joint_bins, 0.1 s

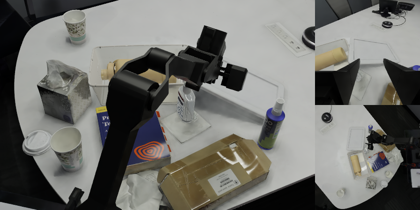R joints -19 126 84 4 -3 -4, 557 -181 220, 76 -20 -62, -25 -97 2, 56. Camera -247 -179 922, 67 14 -73, 20 -98 0

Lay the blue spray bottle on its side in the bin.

114 119 112 142 131 130 164
